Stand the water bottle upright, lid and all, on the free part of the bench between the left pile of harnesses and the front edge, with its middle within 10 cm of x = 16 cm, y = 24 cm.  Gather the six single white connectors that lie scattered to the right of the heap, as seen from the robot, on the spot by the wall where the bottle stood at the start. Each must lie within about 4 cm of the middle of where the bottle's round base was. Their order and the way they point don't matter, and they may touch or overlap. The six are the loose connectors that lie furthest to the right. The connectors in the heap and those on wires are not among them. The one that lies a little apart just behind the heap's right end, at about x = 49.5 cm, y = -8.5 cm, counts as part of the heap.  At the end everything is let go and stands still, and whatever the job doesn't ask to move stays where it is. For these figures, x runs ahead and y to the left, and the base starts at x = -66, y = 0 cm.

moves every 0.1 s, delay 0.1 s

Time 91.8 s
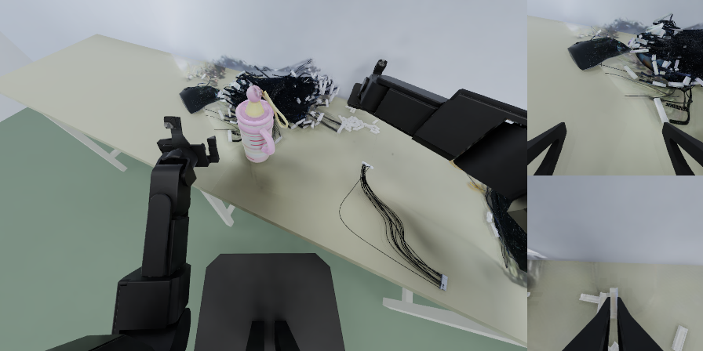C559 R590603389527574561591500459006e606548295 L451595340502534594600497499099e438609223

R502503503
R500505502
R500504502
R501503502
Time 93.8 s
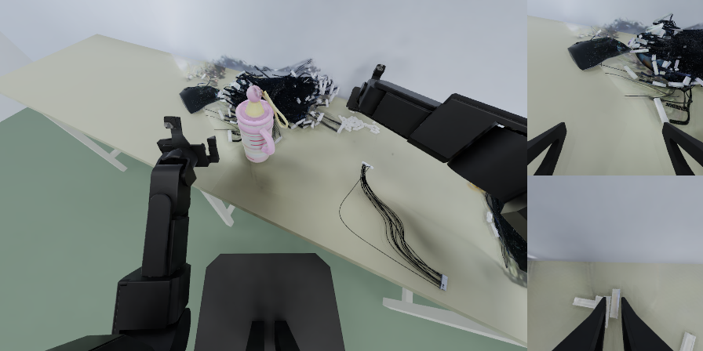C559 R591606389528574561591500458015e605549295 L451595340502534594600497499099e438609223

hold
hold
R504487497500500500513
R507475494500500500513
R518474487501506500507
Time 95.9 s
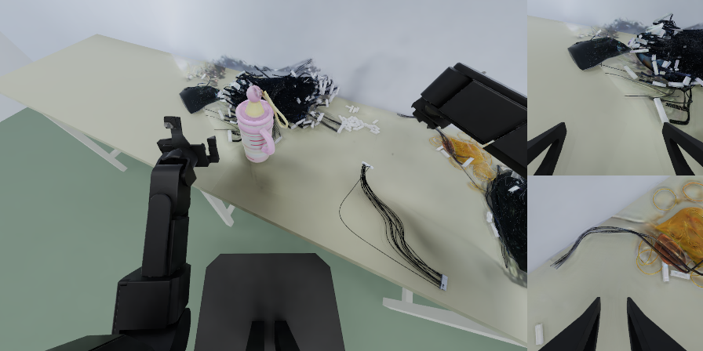C559 R631595353548584526544503410027e626544277 L451595340502534594600497499099e438609223

R518507481498507501500
R509499489498503500500 Le500494498
R515490487499506500500
R521494482499509500500 L500502498
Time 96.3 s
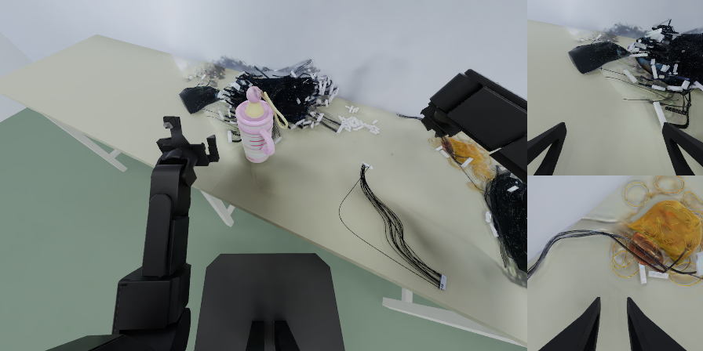C559 R636597347547586521536503407027e628546273 L451594340501530595600497500099e438609223

R521502478496510501500e498522488 L500502496495500500500e500499499
R517498482497508501500e497521491 L501493497e500502503
R504508489499506504500e498516495 L501487501503500500500
R500518493 L501492502
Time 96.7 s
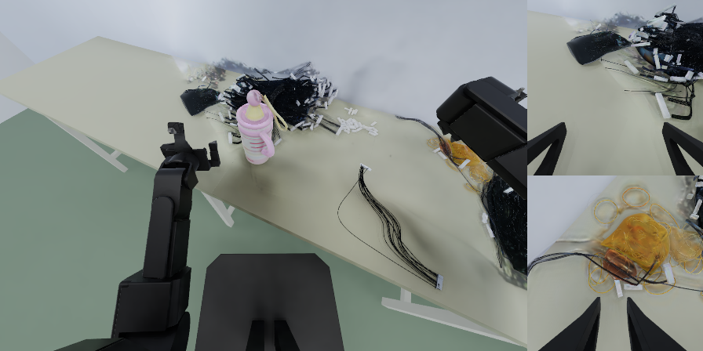C560 R651598340549586515525502403027e635553268 L458601338501536593600497500099e445610221

R496519497 L501494502
R496517499 L501494502
R497515498 L501494502
R498515497 L501495502
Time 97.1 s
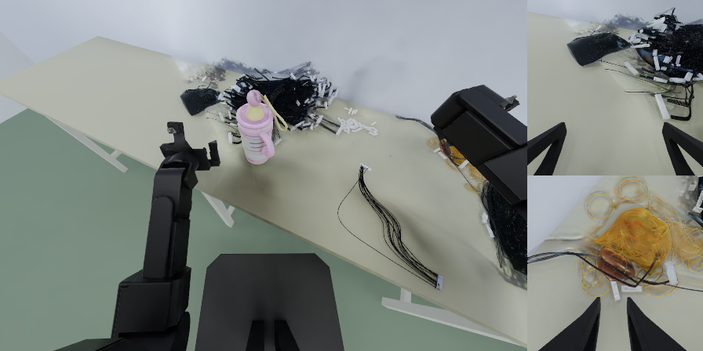C560 R651603339549586513524502403027e634557267 L458600338501535594600497500099e445610221

R499514498 L501497501
R497515498
R497513498e494515499
R497510497e496513499
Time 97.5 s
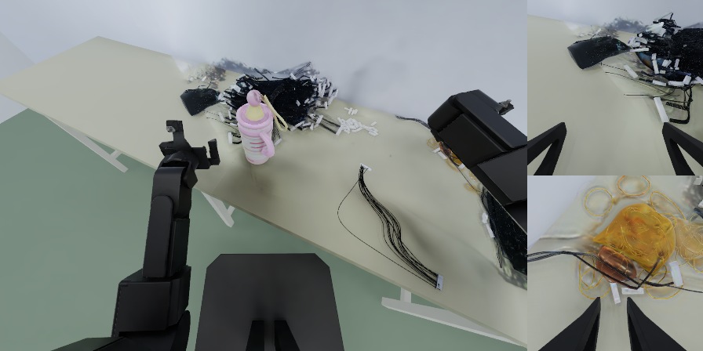C560 R651605339549586514524502403027e633560267 L458599338501534594600497499099e445610221

R497510497
R498507497
R498507498
R498506498
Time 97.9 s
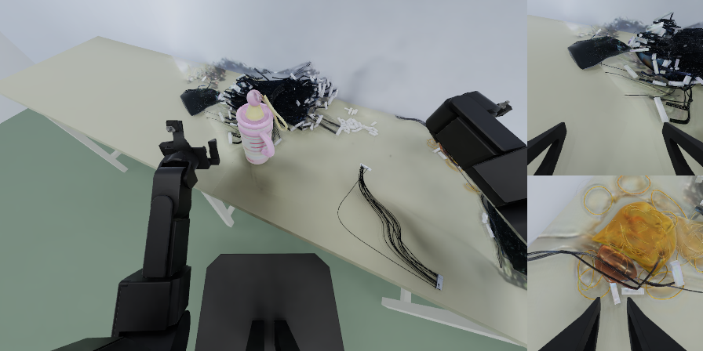C560 R651606339549586513524502403027e632562266 L458599338501534594600497500099e445610221

R498506498
R499503499
R499502499
hold
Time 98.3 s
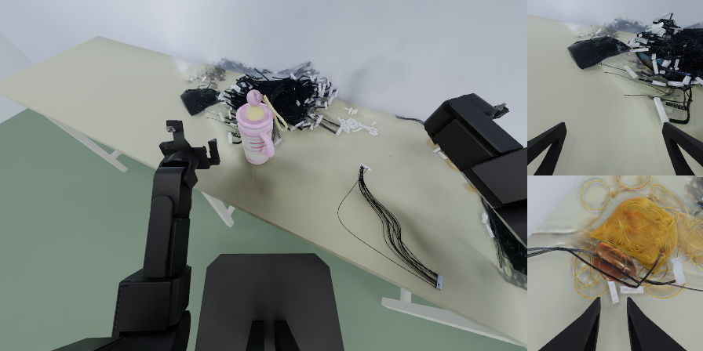C560 R651607339549586513524501403027e632562266 L458599338501534594600497500099e445610221

hold
R502503500499501502500
R504504499499503504500
R505502499499503503480
R503499501500502501480
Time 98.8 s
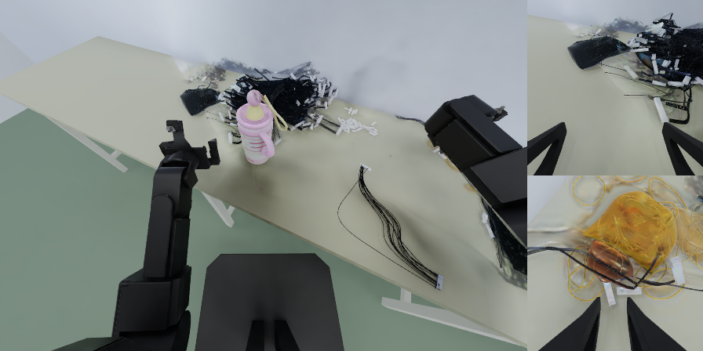C560 R652609337546588510522499402021e631562266 L458599338501534594600497500099e445610221

R501496503501501500491
R500495504
R500496504
R500496504
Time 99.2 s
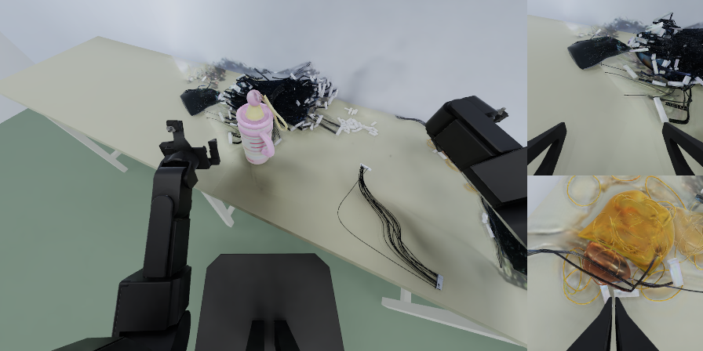C560 R652610337546588509521499402003e631562266 L458599338501534594600497499099e445610221

R499501503
R499505502
R499509500
R500511498
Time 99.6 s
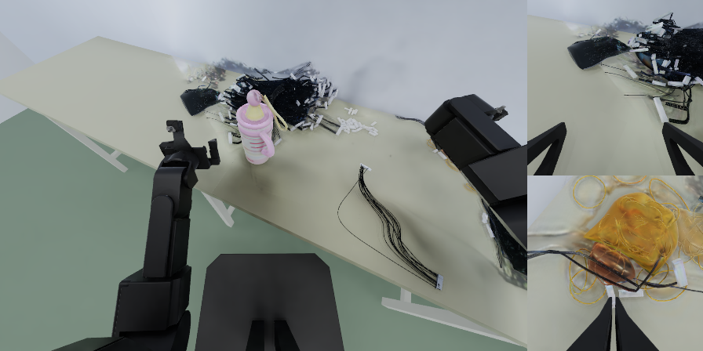C560 R652609339547588510521500402003e631563267 L458599338501534594600497499099e445610221

R501512497
R501515495e493516495
R500511495e494513496
R499510495
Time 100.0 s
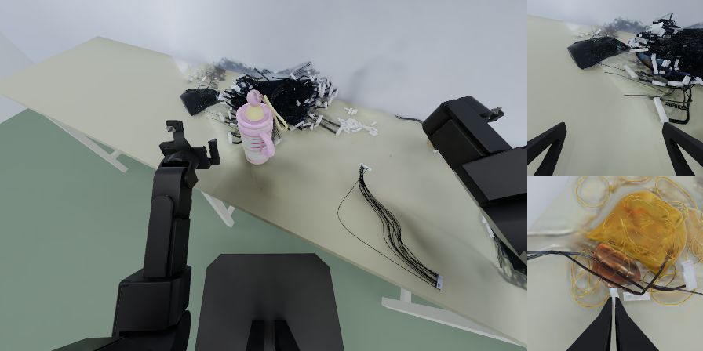C560 R652611340547588511521501402003e629566267 L458599338501534594600497499099e445610221

R495507498
R490507500
R486506504
R482507506
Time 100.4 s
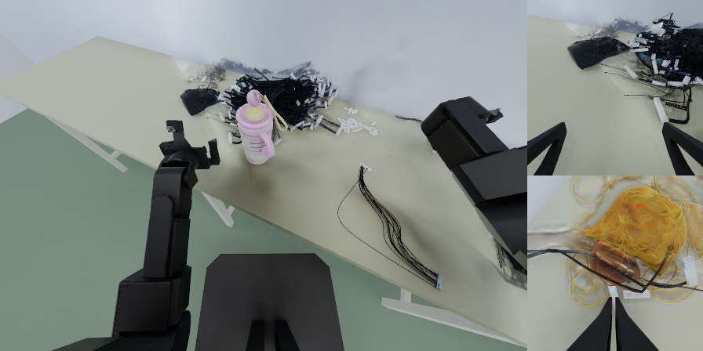C560 R651611340547588511520502402003e628567267 L458599338502534594600497499099e445610221

R481508507
R482508506
R487508503
R492507500
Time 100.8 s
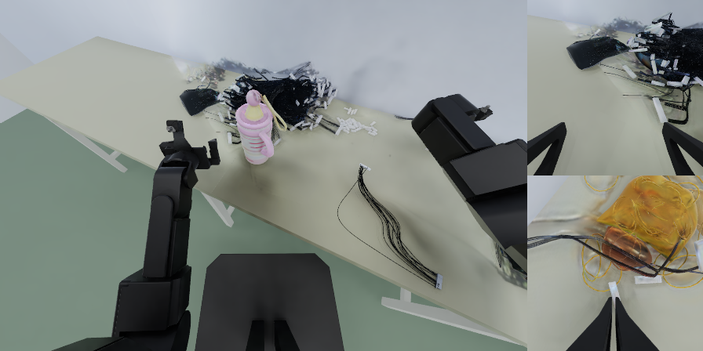C560 R646611342546588511520502402003e626567271 L458599338501534594600497499099e445610221

R497497498
R500486497e509489500
R506482497500494496524
R513481497502491493524
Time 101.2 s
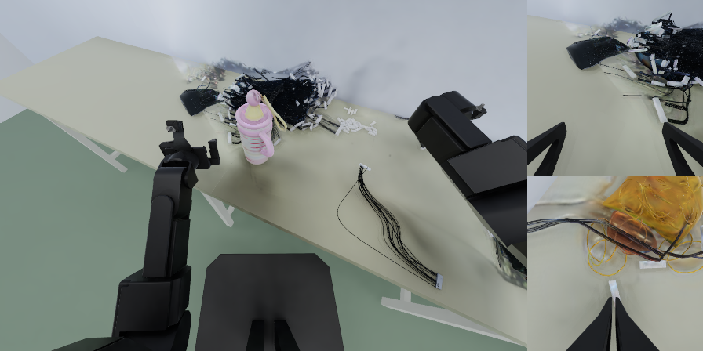C560 R643610343544589510522500402008e626566271 L458599338501534594600497499099e445610221

R513483497503488493513
R510489495502485492500
R507496494502486494500
R508496495502489494500
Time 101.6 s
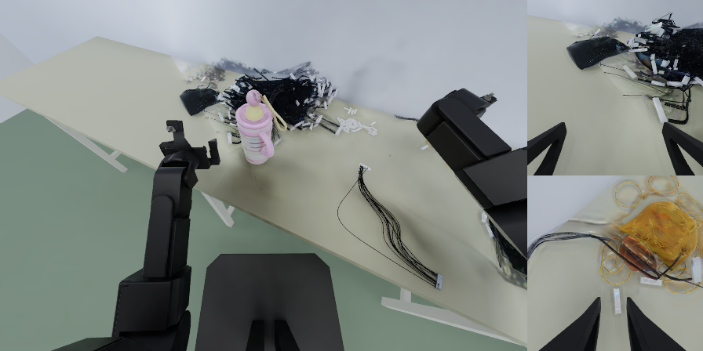C560 R645604344549584522540501408026e630565266 L458599338501534594600497499099e445610221

R508501495501495497500
R506505495
R506507495
R504509495
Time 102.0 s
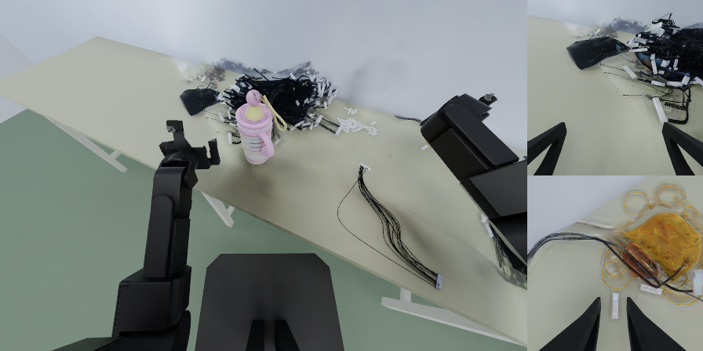C560 R646604344550582528547501412026e631567262 L458599338501534594600497499099e445610221

R503511495
R501513496
R500511496
R501508496
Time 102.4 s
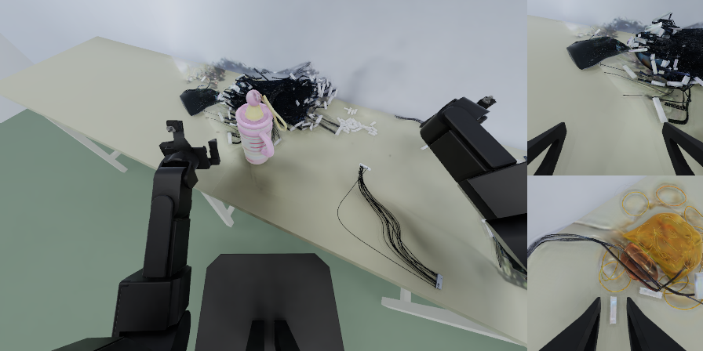C560 R647606344551581528547501412026e631568261 L458599338501534594600497499099e445610221

R502505496
R502505496
R501505496
R501505496
R501504497
R501502498
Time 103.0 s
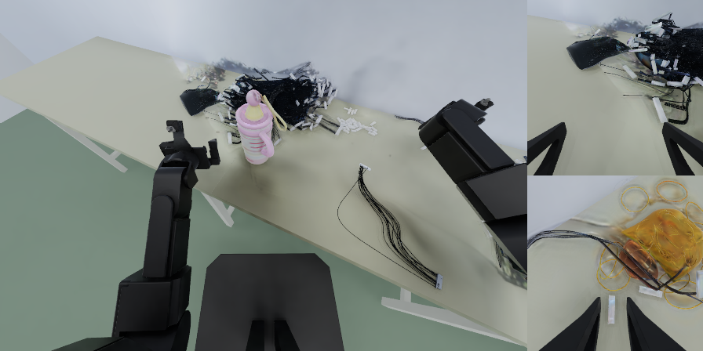C560 R647607343551582527547501412026e630568261 L458599338501534594600497499099e445610221

R501501499
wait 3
R496503500498501504495
R491504500496501508495
R495500503497501505495
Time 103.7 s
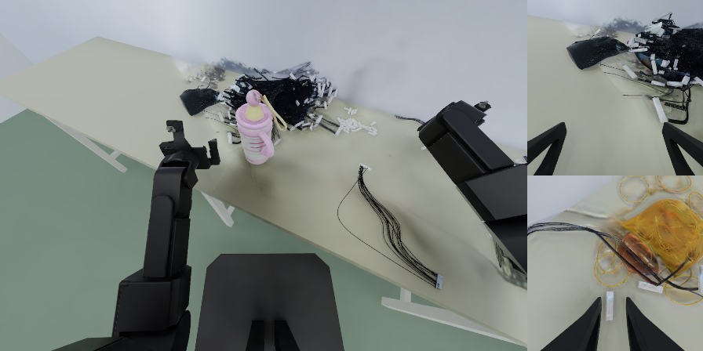C560 R645610342546585524546500411023e630568261 L458599338501534594600497499099e445610221

R499498506
R501501504
R499505503
R496507503
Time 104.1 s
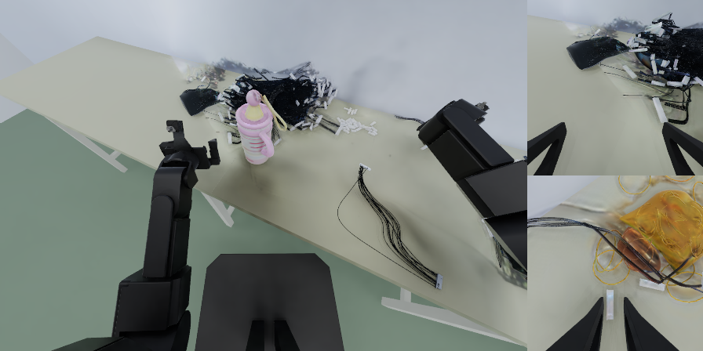C560 R646610342545586523545500411020e630568262 L458599338501534594600497499099e445610221

R496508503
R497509501
R498507500
R498504500
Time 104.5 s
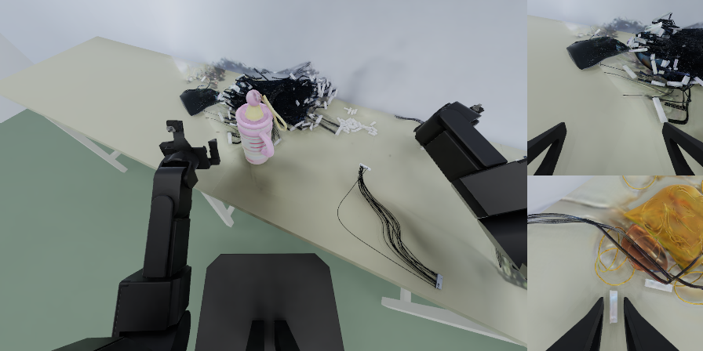C560 R645612343545586523545500411020e629569263 L458599338501534594600497499099e445610221

R498503500500500500495
R498503500500500500495
R497503501500499500495
R497503501500499500495
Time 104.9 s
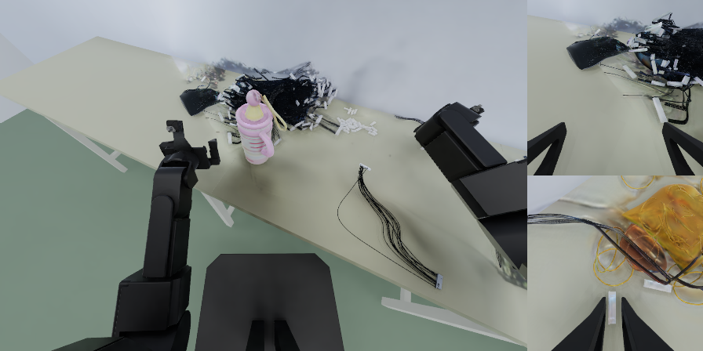C560 R645612343545586523545500411015e629570262 L458599338501534594600497499099e445610221

R497503500500500500495
R497503501500499500495
R497503501500499500495
R497503500499500501495
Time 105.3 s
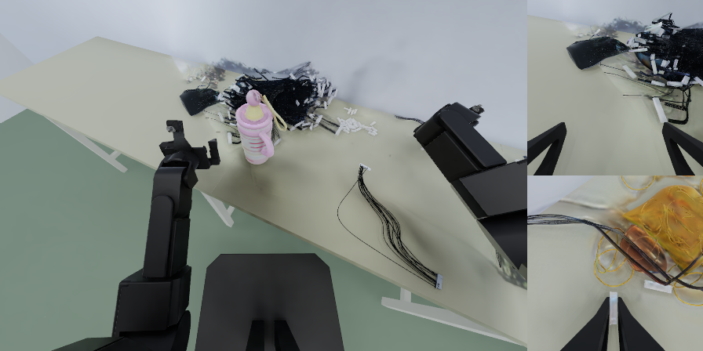C560 R645612343546586523545500411007e629570262 L458599338501534594600497499099e445610221

R497503500499500501495
R498502501500500500495
R499502501500500500495
R498502501500500500507
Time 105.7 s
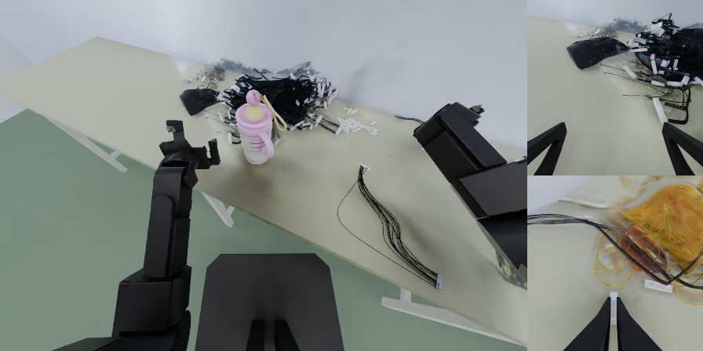C560 R645612343545586523545501411006e629570262 L458599338501534594600497499099e445610221

R499502500
R499502500
R499502500
R499502500
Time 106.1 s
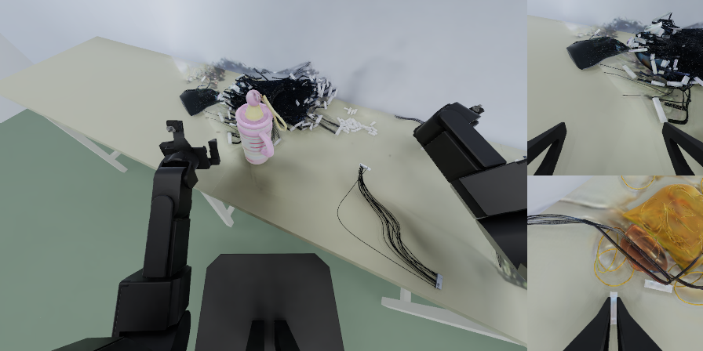C560 R645612343545586524545501411006e629570263 L458599338501534594600497499099e445610221

R499502500
R499502500
R499502500
R498489501
R498476501
R491472512501495498500
R489470523504493495500
R489473523505494496500
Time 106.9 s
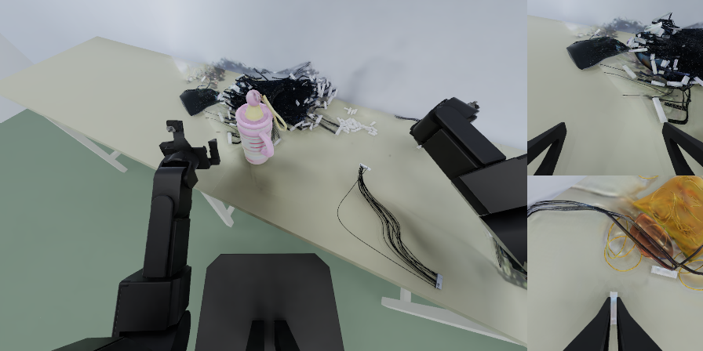C560 R640609344543588523548500412006e629568265 L458599338501534594600497499099e445610221

R484482524504494496500
R475490527503492496500
R470493531504491497500
R484493520503495498500
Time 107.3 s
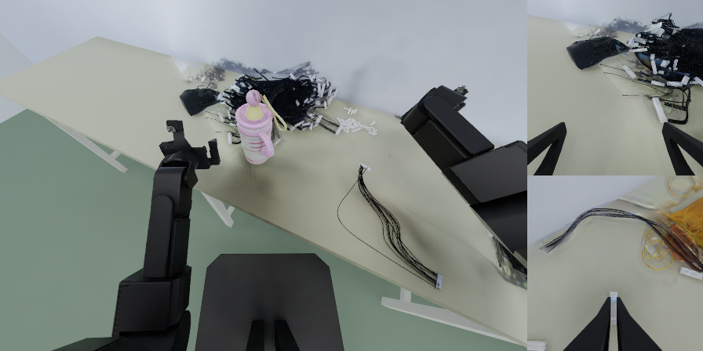C560 R632605353543585531556501417006e626566271 L458599338501534594600497499099e445610221

R488492518502496498500
R486490524503495496500
R476490530504493496500
R482493521503495498500
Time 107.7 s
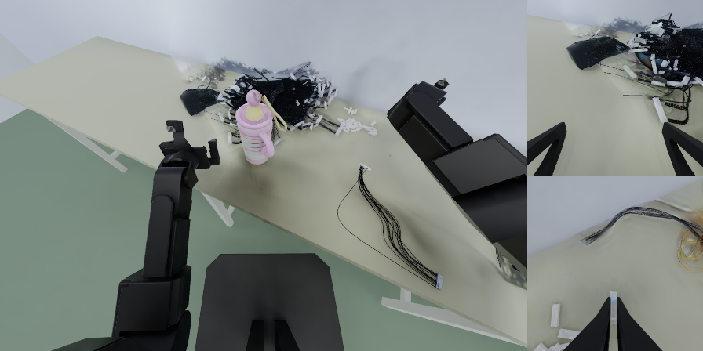C560 R624605361543583536563501422006e621568276 L458599338502534594600497499099e445610221

R486493519502496498500
R486491523503495496500
R477490529504493496500
R482492520503495498500
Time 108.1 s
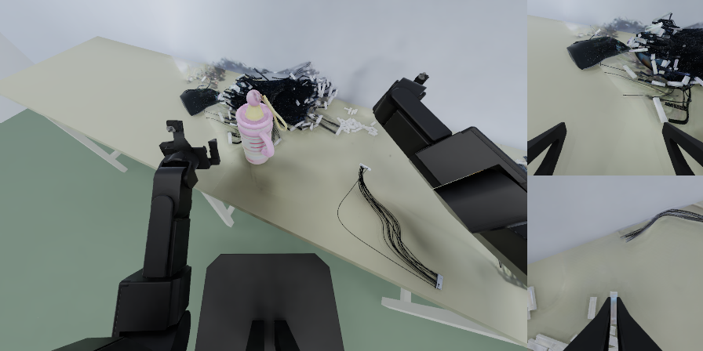C560 R615604369542581542569502428006e615569281 L458599338502534594600497499099e445610221

R486493519502496498500
R486491524503494496500
R477490529503493497500
R483492520502495498500e490491515
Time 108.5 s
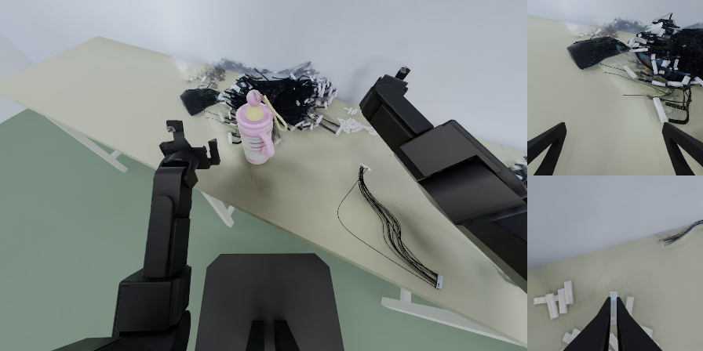C560 R606604378540578548576501435006e609569286 L458599338502534594600497499099e445610221

R487493519502496498500
R488491523503495496500
R483491524503495497500
R485492518502496498500
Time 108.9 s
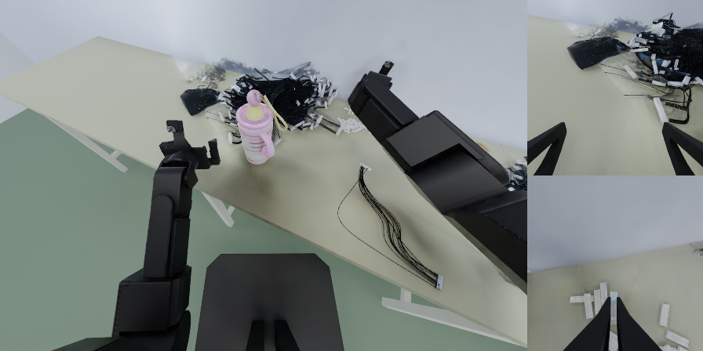C560 R598604385538576553581501441006e603567291 L458599338502534594600497499099e446610221

R493498512502498499500
R500502511502499498500
R498504510
R499500507501500500500
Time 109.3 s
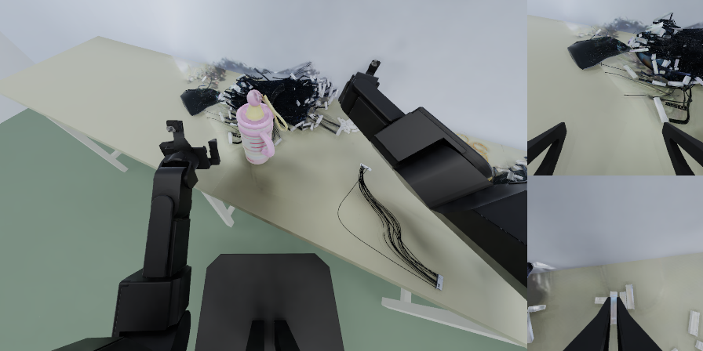C560 R593606390537575556584499445006e598567294 L458599338501534594600497499099e446610221

R502497506
R507497505
R507500503
R504502502
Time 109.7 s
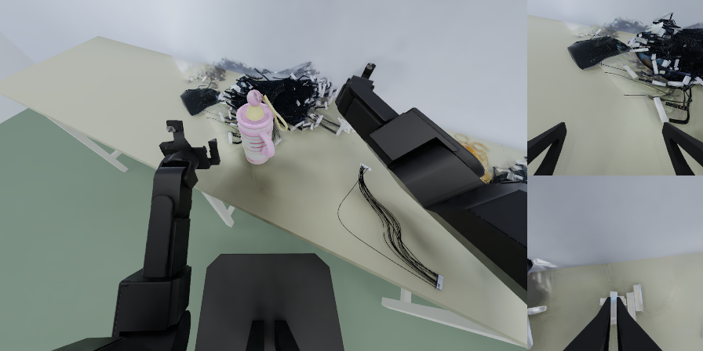C560 R592608391536574556584500446006e596568295 L458599338501534594600497499099e446610221

R504502502
R504503502
R505502501
R505501500
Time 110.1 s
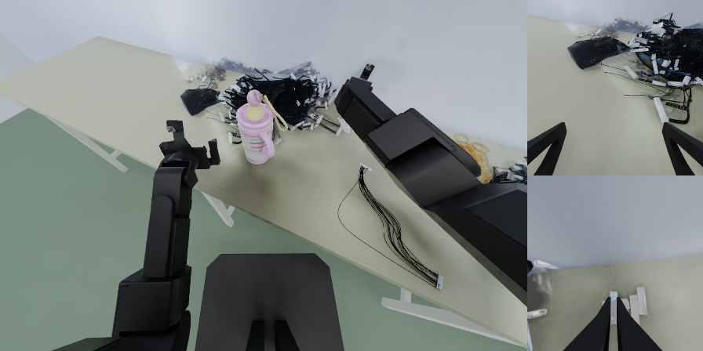C560 R591609392536574557584500446006e595568295 L458599338501534594600497499099e446610221

R505499500
R505499500
R505499500
R504499500
R504499500
R503499500
R503499500
R502499500
R502500500
R503500500
R503500500
R502500500
R502500500
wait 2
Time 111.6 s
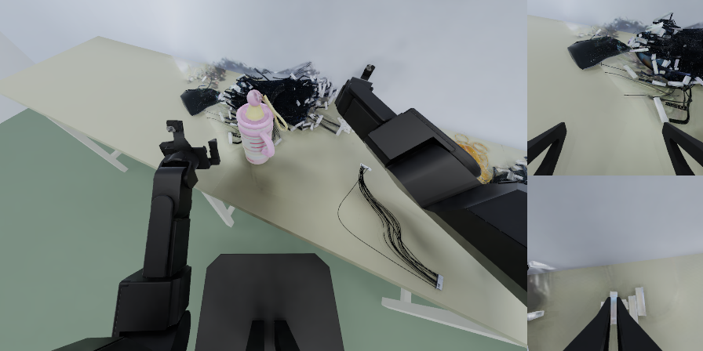C560 R592610392536574557584501445006e595568295 L458599338501534594600497499099e446610221

R501500500500500500514
R500500500500500500509
hold
hold
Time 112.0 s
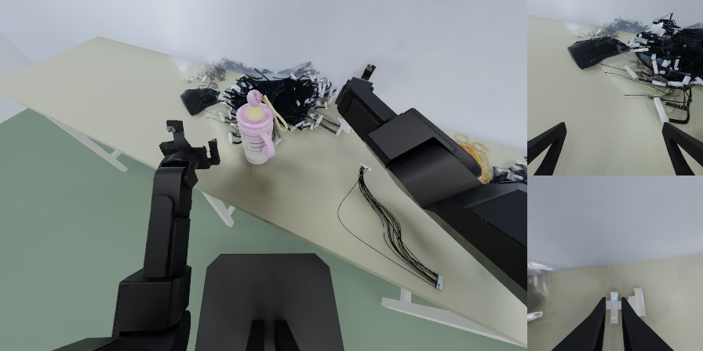C560 R592610392537574557584500445015e595568295 L458599338501534594600497499099e446610221

hold
hold
R502489498
R505478496
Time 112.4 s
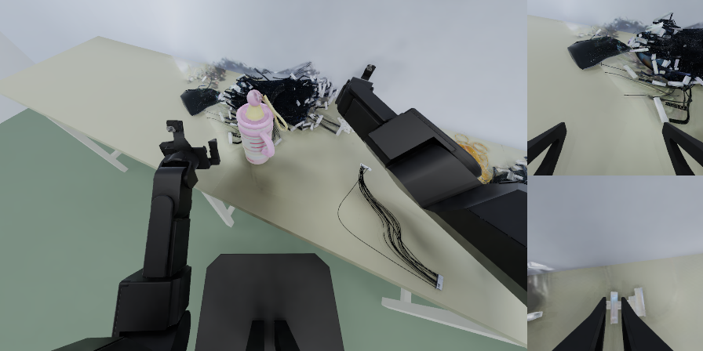C560 R592609391536575556584501445015e596568294 L458599338501534594600497499099e446610221

R517478489501503499534
R523484482501507500534
R520490482500507500521
R519497479499507501500
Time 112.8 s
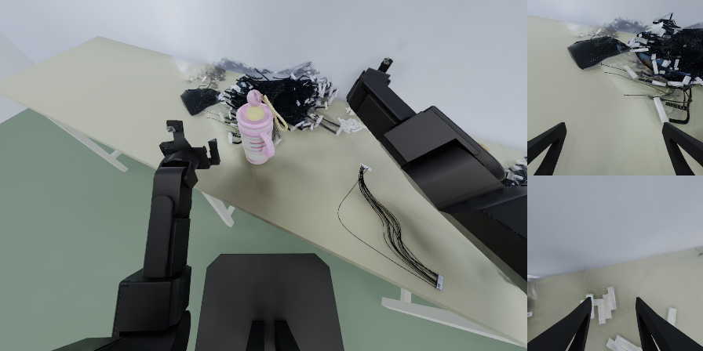C560 R600602386539576552579502438047e603566292 L458599338501534594600497499099e446610221

R521501476499508501500
R525500475499509500500
R526499475499509501500
R525497476499508501500
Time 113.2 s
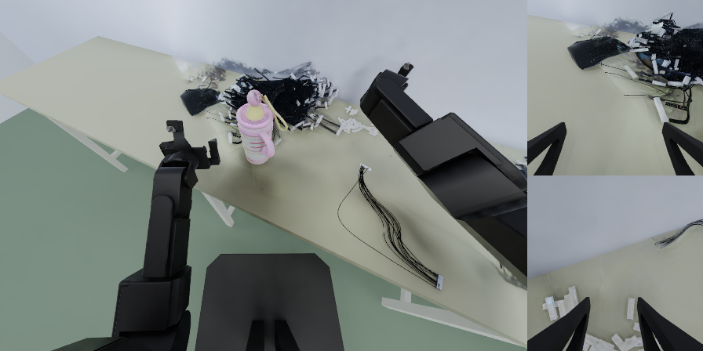C560 R610602376543578544569502428048e610566287 L458599338501534594600497499099e446610221

R525498475499508501500
R526498475499509501500
R526499475499509501500
R526498476499509500500
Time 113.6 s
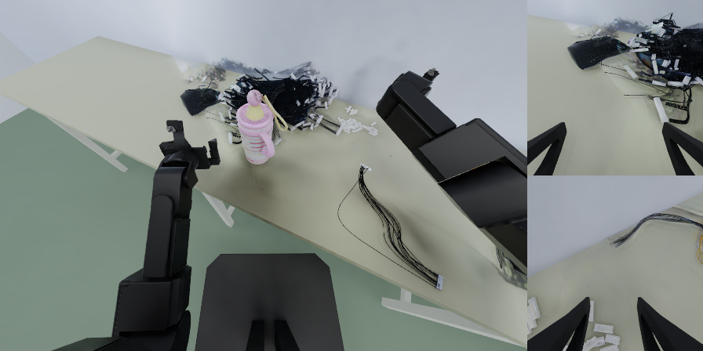C560 R620601366546581536559503419048e617565282 L458599338501534594600497499099e445610221

R526498475499509501500
R526498475499509501500
R526499474499509501500
R527499475498509501500
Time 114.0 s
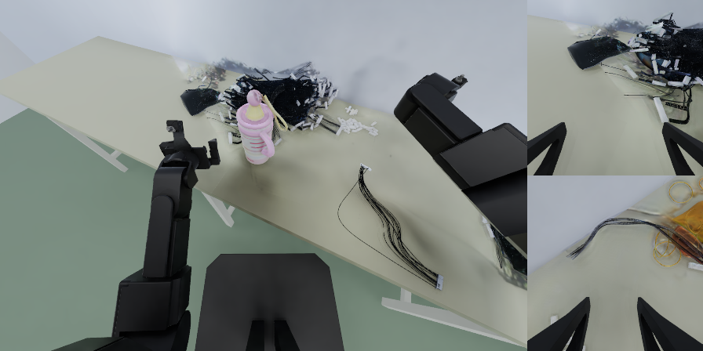C560 R631600356548583528546503411048e624562277 L458599338501534594600497499099e445610221

R527499475498509501500
R527499475498509500500
R526500474498509501500
R526501474498509501500
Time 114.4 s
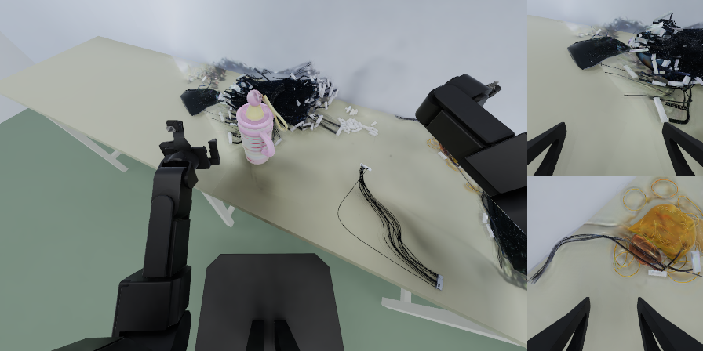C560 R643598346549585519532502405048e630559271 L458599338501534594600497499099e445610221

R524501475498509501500
R514502484499505501500
R511509489499504500500
R510514489499504501500
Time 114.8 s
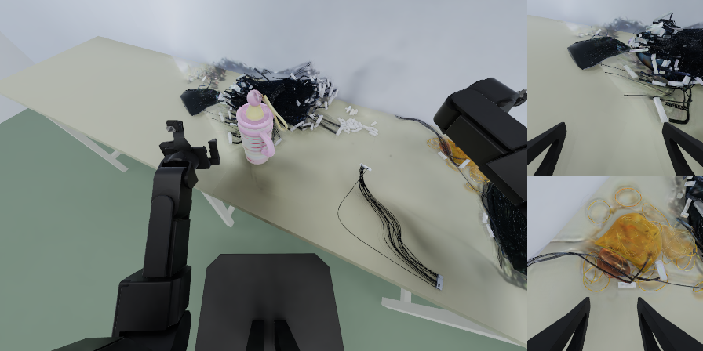C560 R651598338550586513523501403048e635557266 L458599338502534594600497499099e445610221

R510516488498504501500
R505514492498503502500
R501513497
R498514499
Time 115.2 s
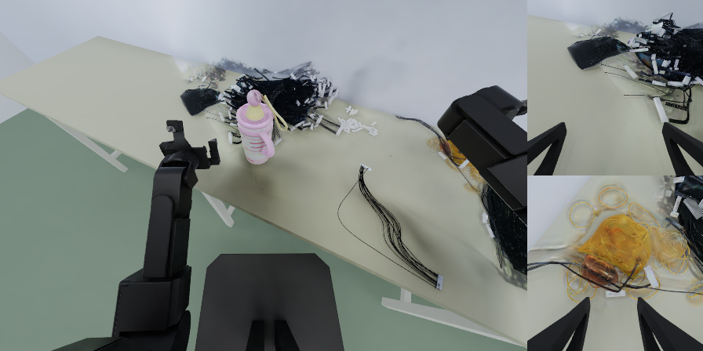C560 R655601334550586510518501402048e635559264 L458599338501534594600497499099e445610221

R495518499e496508501
R491519501e494509502
R493514502
R492516501
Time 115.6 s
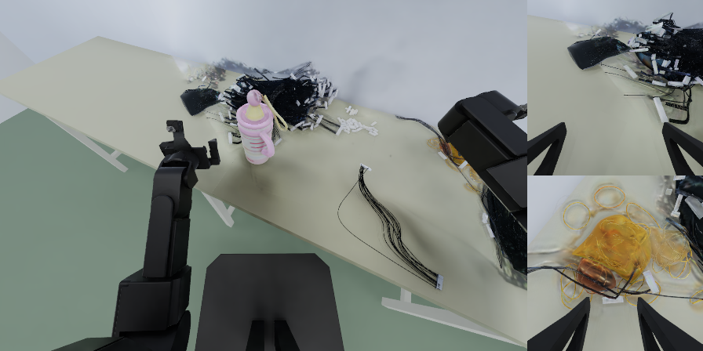C560 R656604334550586510517501402048e634560263 L458599338501534594600497499099e445610221

R492517501
R493513501
R493509501
R494507501
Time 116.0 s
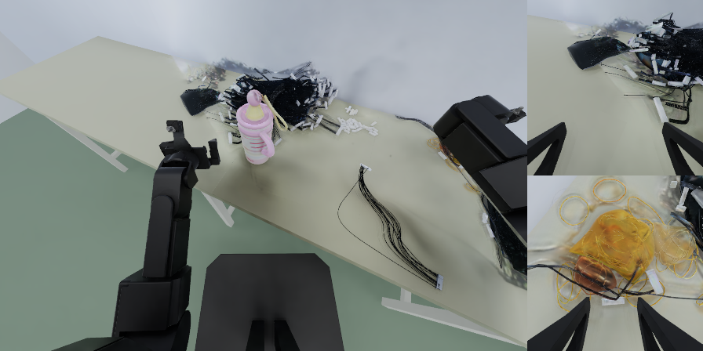C560 R656606334550586509517501402048e633563263 L458599338501534594600497499099e445610221

R494507501
R494507501
R494507501
R494507501
R497505500
R499502500
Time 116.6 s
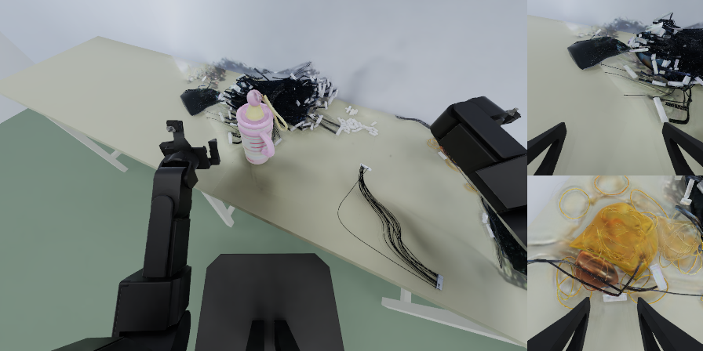C560 R654608334549587509518500402048e633563263 L458599338501534594600497499099e445610221

hold
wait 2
R501502501500496499495
R501504502500493499495
R499508499501496501495
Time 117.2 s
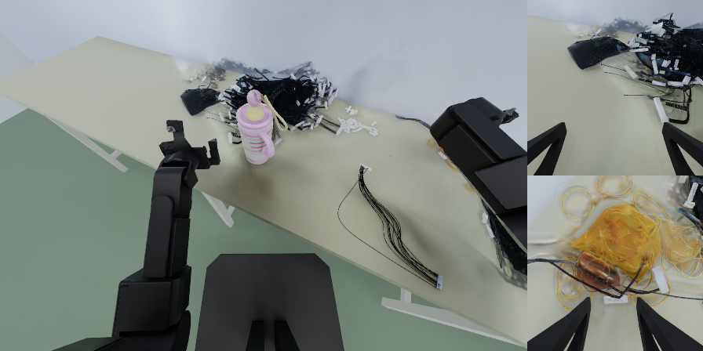C560 R655608334550586510521499402045e632564263 L458599338501534594600497499099e445610221

R497507500
R495507502
R495508502
R496509501
